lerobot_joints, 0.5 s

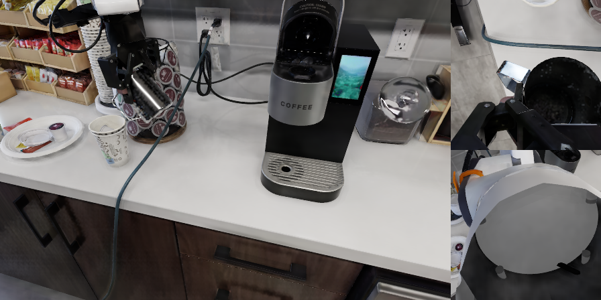R joints 6 8 -30 -115 3 125 75, 539 -241 231, 1 -5 -100, 98 -18 2, 70. Camera 68 -577 490, 77 23 -60, 30 -96 0
{"j1.pos": 5.9, "j2.pos": 8.4, "j3.pos": -30.3, "j4.pos": -115.3, "j5.pos": 2.6, "j6.pos": 125.3, "j7.pos": 74.5, "grip.pos": 80}

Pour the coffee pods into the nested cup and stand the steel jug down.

{"j1.pos": -15.9, "j2.pos": 27.8, "j3.pos": -29.0, "j4.pos": -98.1, "j5.pos": 43.7, "j6.pos": 107.6, "j7.pos": 51.6, "grip.pos": 34}
